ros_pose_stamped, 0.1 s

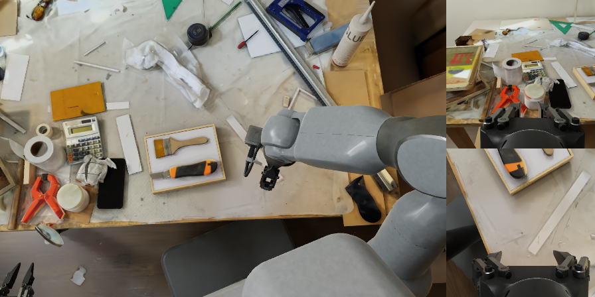R 309 -169 140, -1 0 -100, 76 -64 0, 88. L 296 455 237, 76 -30 -57, -37 -93 0, 30. Camera 127 41 1193, 26 -11 -96, -38 -93 0
right_pose: {position: {x: 0.3091, y: -0.1690, z: 0.1401}, orientation: {x: -0.907, y: -0.422, z: 0.003, w: 0.000}}
right_gripper: {position: 0.0882}
left_pose: {position: {x: 0.2964, y: 0.4551, z: 0.2374}, orientation: {x: 0.871, y: -0.169, z: 0.453, w: 0.086}}
left_gripper: {position: 0.0301}

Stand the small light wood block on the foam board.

right_gripper: {position: 0.0892}
left_pose: {position: {x: 0.3215, y: 0.4649, z: 0.2262}, orientation: {x: 0.871, y: -0.161, z: 0.455, w: 0.092}}
left_gripper: {position: 0.0298}
